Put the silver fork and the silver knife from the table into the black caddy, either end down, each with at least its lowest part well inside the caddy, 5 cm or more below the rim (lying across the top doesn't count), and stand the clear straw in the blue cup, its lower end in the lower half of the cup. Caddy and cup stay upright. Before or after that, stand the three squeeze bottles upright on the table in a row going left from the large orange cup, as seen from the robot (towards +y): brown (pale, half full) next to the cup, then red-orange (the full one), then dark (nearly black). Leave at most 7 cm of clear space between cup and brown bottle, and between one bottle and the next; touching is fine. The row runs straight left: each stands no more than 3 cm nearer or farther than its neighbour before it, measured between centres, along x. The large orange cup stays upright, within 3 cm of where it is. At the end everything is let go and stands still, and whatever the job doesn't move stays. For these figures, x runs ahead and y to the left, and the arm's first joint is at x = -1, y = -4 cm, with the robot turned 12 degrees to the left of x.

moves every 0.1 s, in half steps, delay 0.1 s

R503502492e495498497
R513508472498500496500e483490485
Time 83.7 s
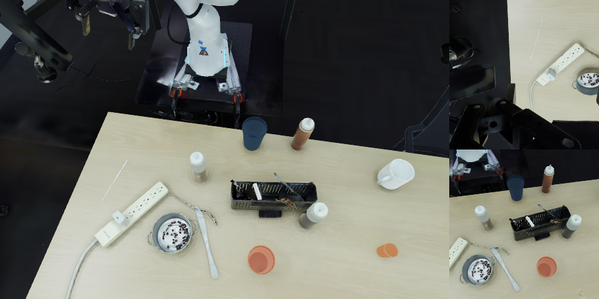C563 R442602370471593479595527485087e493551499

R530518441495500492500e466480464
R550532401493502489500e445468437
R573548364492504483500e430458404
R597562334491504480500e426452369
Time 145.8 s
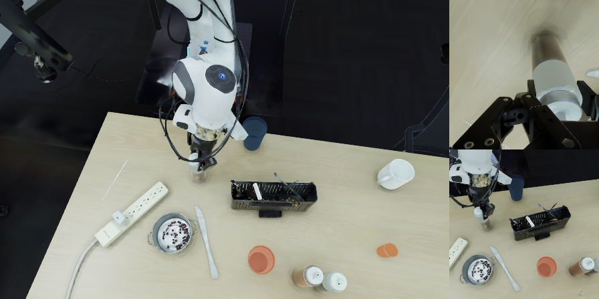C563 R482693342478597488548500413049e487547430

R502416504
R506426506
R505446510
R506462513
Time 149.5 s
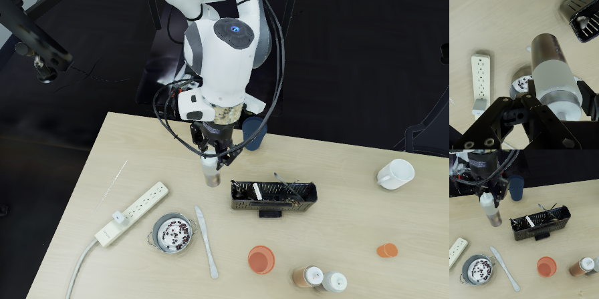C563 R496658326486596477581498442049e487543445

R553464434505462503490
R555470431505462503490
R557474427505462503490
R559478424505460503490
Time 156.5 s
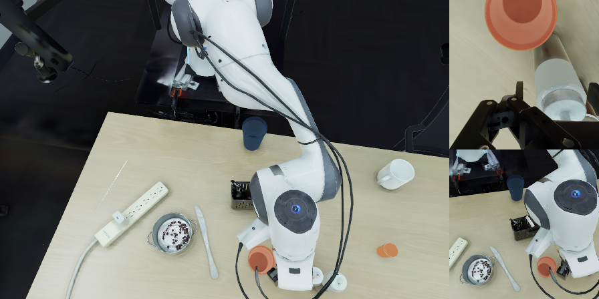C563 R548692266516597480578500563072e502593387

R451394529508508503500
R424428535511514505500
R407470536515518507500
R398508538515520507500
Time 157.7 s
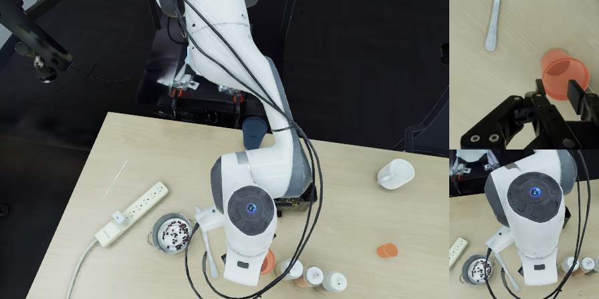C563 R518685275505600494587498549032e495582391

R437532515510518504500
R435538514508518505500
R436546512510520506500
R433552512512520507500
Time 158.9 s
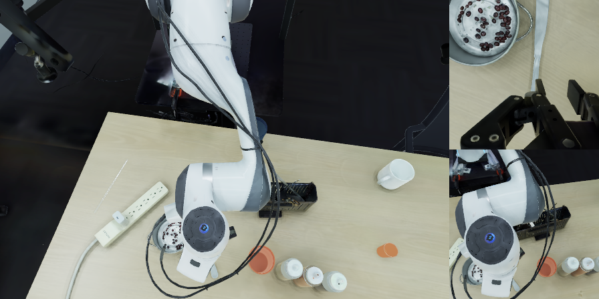C563 R494698283498600509594499533032e491586388

R487530483501510503500
R487530483501510503500
R486530484501508503500
R489526484501508503500
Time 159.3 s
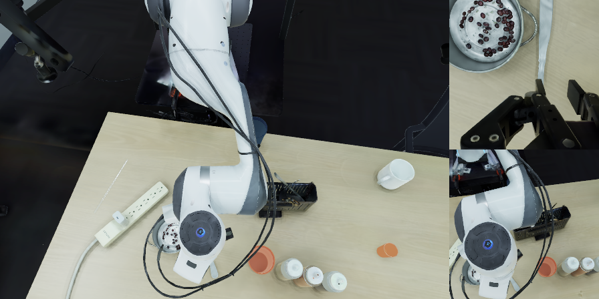C563 R492700284497599510595499531032e490588388

R493522481499506502500
R496518481499506502500
R497516482
R497516482
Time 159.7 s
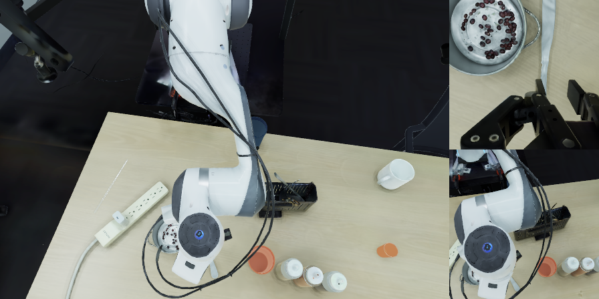C563 R491701284497599511595500530032e490589387

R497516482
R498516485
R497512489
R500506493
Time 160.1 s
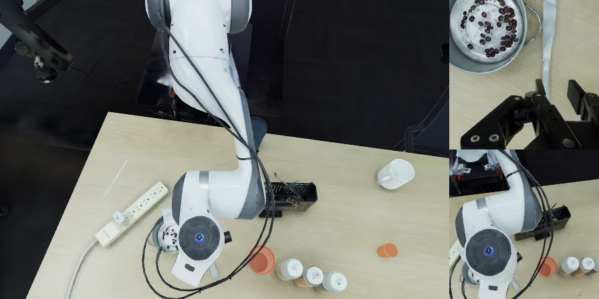C563 R491703282497599511596500528032e490591386

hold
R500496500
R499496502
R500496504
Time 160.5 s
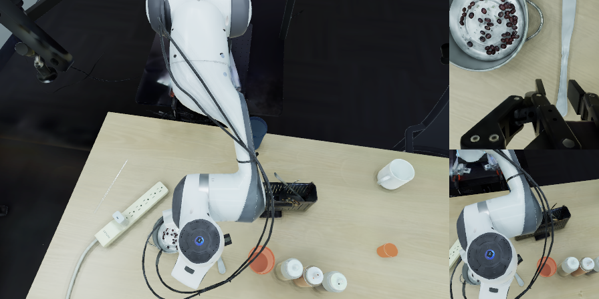C563 R491704281497599510596500528032e490592386

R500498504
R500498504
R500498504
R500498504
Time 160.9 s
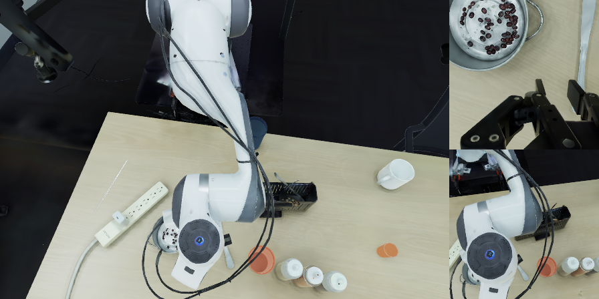C563 R491704281497599510596500528032e491592386

R500498504
R500498504
R526480514
R553462524
R569488534
R576516541
R564544540
R540566530
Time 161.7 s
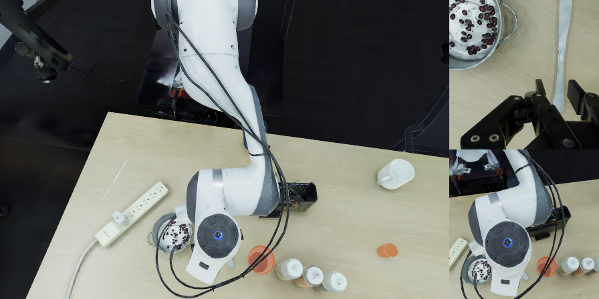C563 R500703284496599511596500528032e494590387

R517572518
R503570507
R500564500
R500556496495502497500
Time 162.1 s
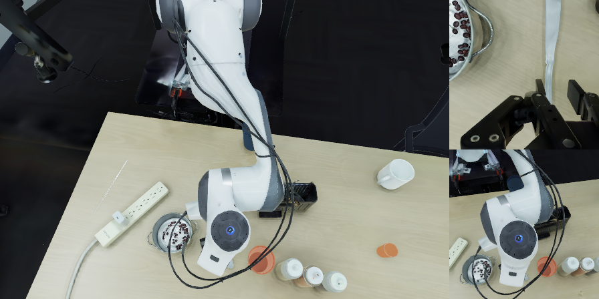C563 R503712289496599513596500529032e496591387

R501546494495502497500
R501538491495502497500
R504532490495502497500
R505530489495502497500
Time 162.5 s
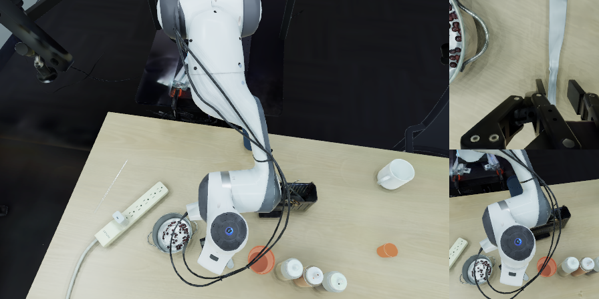C563 R503717290496599513596501529032e496594386

R505524489495502497500
R506522487495502497500
R506522487495502497500
R507522485495502497500
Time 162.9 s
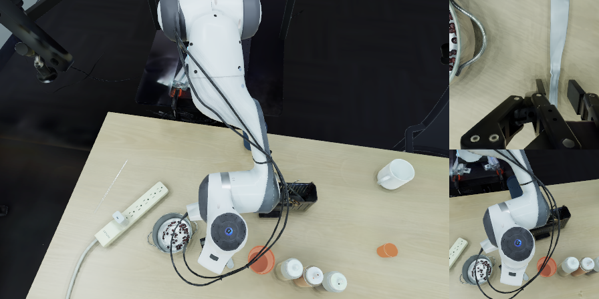C563 R502720290496599513596501529032e496595385

R505524484493502496500
R505520484493502496500
R505518484495502497500
R506514487495502497500
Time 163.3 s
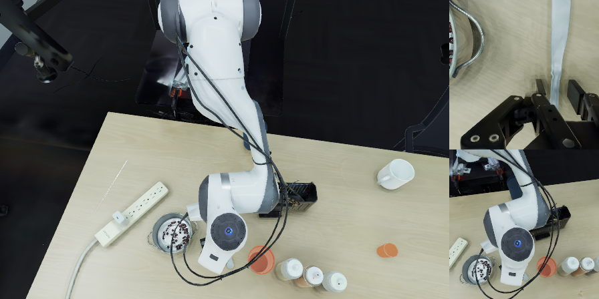C563 R502721290496599513596501529032e496595385

R507512485495502497500
R507510485495502497500
R507510485495502497500
R506510487
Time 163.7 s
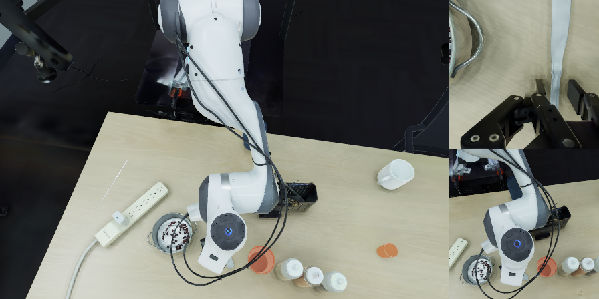C563 R503722290496599512596500528032e496596385

R502508489
R500508493
R500508496
R499508497
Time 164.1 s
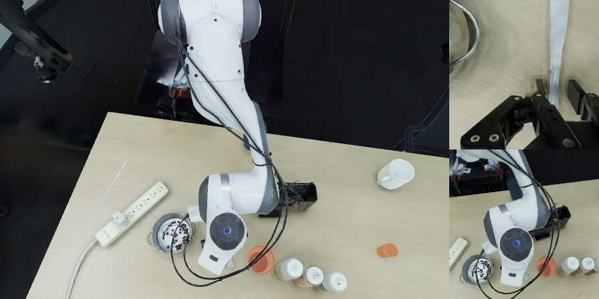C563 R503722288497599511596500527032e496596385

R498508499
R497508501
R499508502
R499508502
R499508502
R499508502
R498508503
R498508503
R498500503
R498494503
R498496503
R498498503
R498498503500498500468
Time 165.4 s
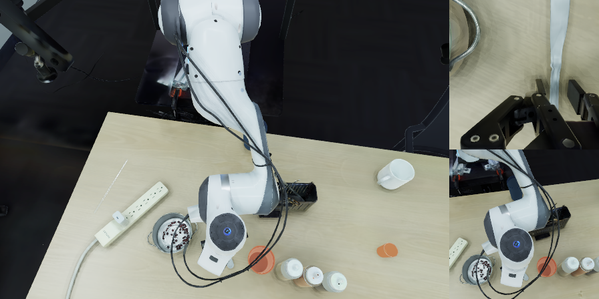C563 R503722288497599510596500527032e496596385

R498498503500498500468
R498496503500498500471
R497498505502498501481
R496498507502498501489
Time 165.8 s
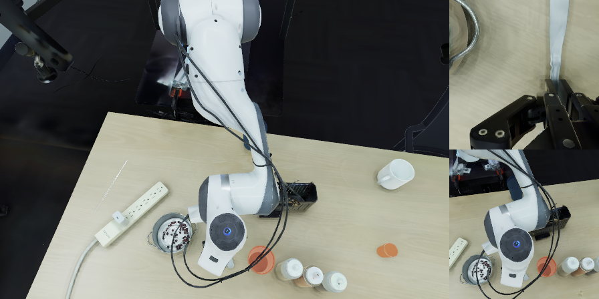C563 R504722288498599510596499527011e496596385

R496498507502498501489
R496498507502498501489
R496498507
R496498507
R496498507
R497498505
R497488505
R497478505
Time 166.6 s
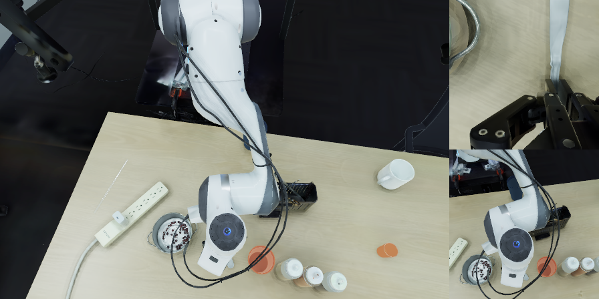C563 R504722288498599510596499528011e496596385

R499456506
R499434506
R502398508
R505366510
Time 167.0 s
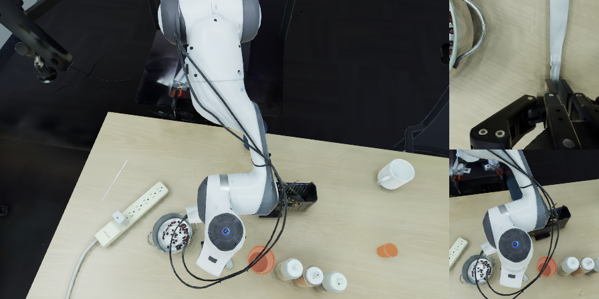C563 R502720287497600510596500528011e496595385

R506380513
R506408518
R505444522
R504468524
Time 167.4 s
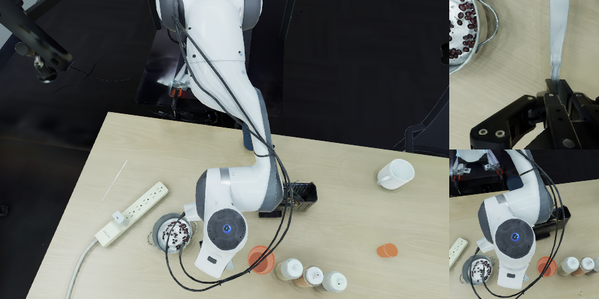C563 R503708286497600509596500528011e496589387

R504476519
R503480511
R502484504
R502490501
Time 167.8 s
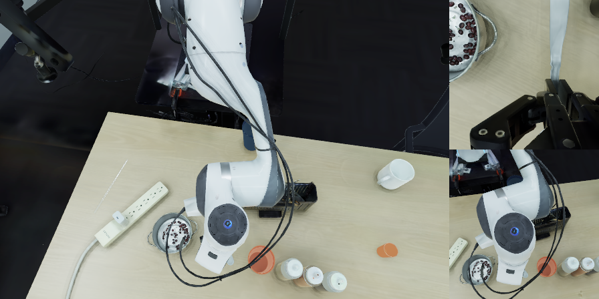C563 R503705289497599511596500528011e496586389

R501496498
R502502497
R500504496
R500504496
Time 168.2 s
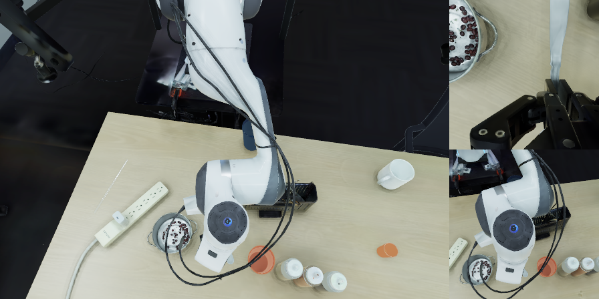C563 R503704289497599511596500528011e496585390

R500504496
R500504496
R500504496
R500504496
R500504496
R500504496
R501482494493496493490
R503460495485492486490
R503430495475488475490
R502404504471484468490
R505384515467482463490
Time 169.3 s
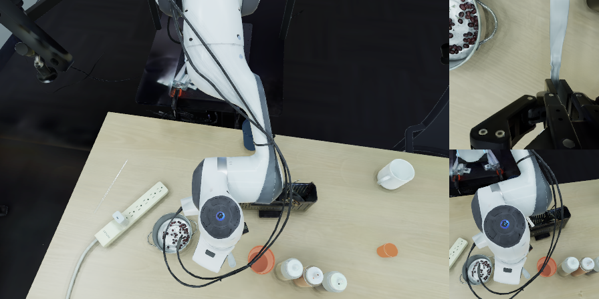C563 R504700286504600504595495531011e494582391

R508376524465482462490
R515374533464480463490
R520378536464480463490
R525382539463480465490
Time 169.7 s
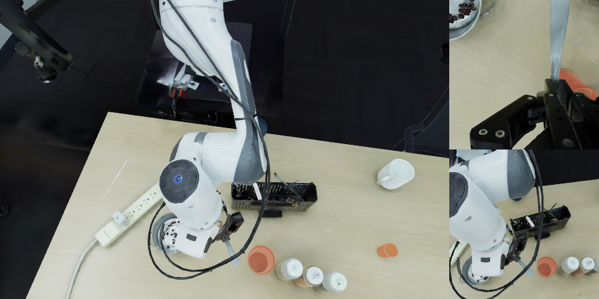C563 R505684285524596489590482540011e487570399

R527386540462480467490
R530390542462480467490
R533394545462480469490
R540400549462482469490
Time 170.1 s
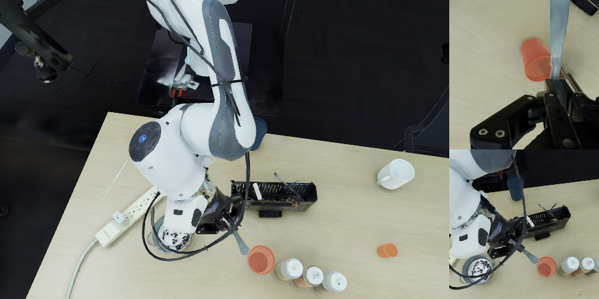C563 R510668288545586476581472552011e481560409

R545406552462482469490
R556418558461482471490
R563428565463482472490
R571444571464482471490
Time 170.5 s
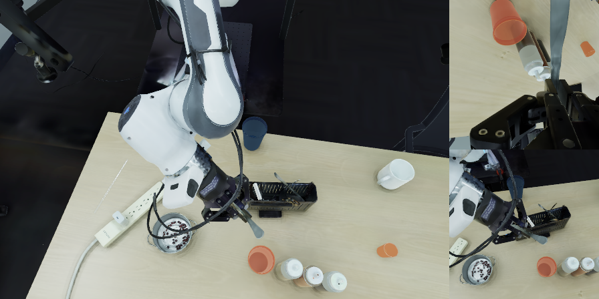C563 R518655292562570465570469564011e479554418

R574458574466482472490
R552474561474486481490
R547488557476486482490
R545496552477486483490
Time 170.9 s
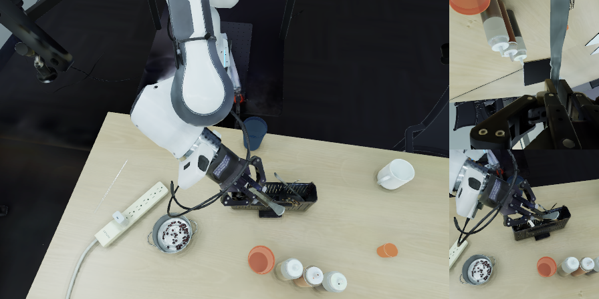C563 R529649299575553461560470574011e480551423

R545500549478488482490
R531500541484490488490
R524506534485492490490
R521508527486492492490
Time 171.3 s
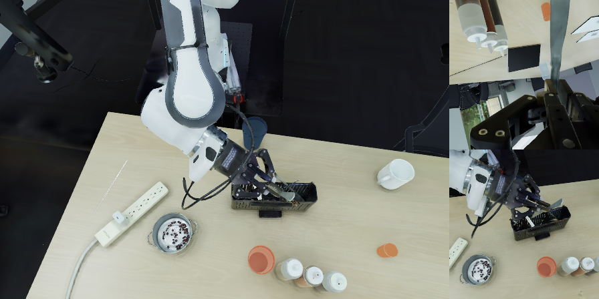C563 R536650304581542460554471579011e479551423

R520512524487494490490
R517514522489494491490
R516516520491494492490
R515514517491494492490
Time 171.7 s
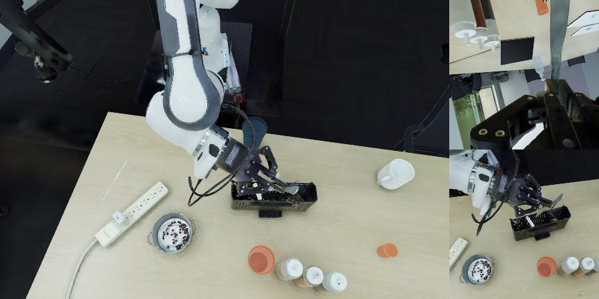C563 R539651307584536460551474582011e479551423

R514512516491494492490
R514512516491494492490
R510510514494496494490
R507508511495498497490
